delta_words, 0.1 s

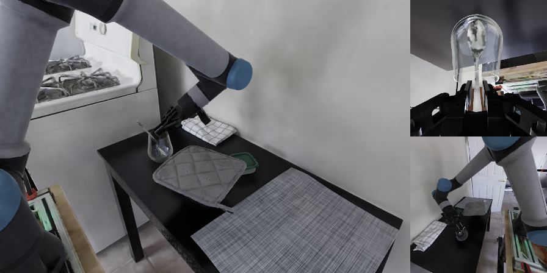R -152 399 680, -76 61 -22, 28 1 -96, 17. Camera 527, 0 53 85, 100 -1 0

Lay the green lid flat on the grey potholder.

R right 11 up 9 away 3 open 1
